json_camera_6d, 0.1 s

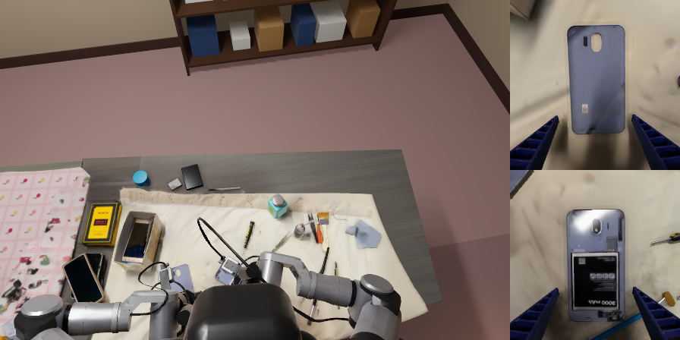R -31 367 1151, -30 31 90, 49 -76 43, 92. L -238 416 1122, -7 18 98, 95 -28 12, 90. Camera 1219, -1 -49 -87
{"right": {"position": [-0.031, 0.367, 1.151], "rotation": [-0.818, -0.570, -0.077, 0.490, -0.760, 0.426], "gripper": 0.092}, "left": {"position": [-0.238, 0.416, 1.122], "rotation": [-0.296, -0.943, 0.151, 0.953, -0.280, 0.118], "gripper": 0.090}}

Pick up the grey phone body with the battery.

{"right": {"position": [-0.029, 0.377, 1.168], "rotation": [-0.820, -0.568, -0.070, 0.491, -0.761, 0.423], "gripper": 0.089}, "left": {"position": [-0.239, 0.383, 1.093], "rotation": [-0.369, -0.913, 0.176, 0.918, -0.387, -0.085], "gripper": 0.091}}
